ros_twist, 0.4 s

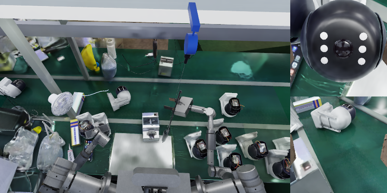R 581 -114 260, 41 83 -38, 87 -48 -12, 78. L 387 373 184, 43 17 -88, 43 -90 3, 78. Camera -103 36 1376, 55 2 -83, 4 -100 1

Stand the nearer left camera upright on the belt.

right_twist: {linear: {x: 0.000, y: 0.000, z: 0.000}, angular: {x: 0.00, y: 0.00, z: 0.00}}
right_gripper: {position: 0.078}
left_twist: {linear: {x: 0.029, y: 0.000, z: 0.061}, angular: {x: 0.11, y: 0.11, z: -0.53}}
left_gripper: {position: 0.064}
